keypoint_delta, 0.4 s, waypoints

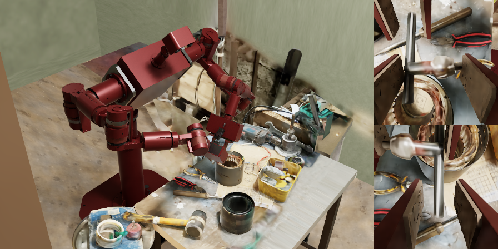R 115 1119 1383, 30 84 45, 83 0 -56, 24. L 126 1114 1433, -31 85 -43, -82 0 58, 46. Base. Camera 1283, 0 56 83, 100 0 0

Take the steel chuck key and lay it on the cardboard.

R498498497491500506510500493 L506501507537501473463501526 B500500500
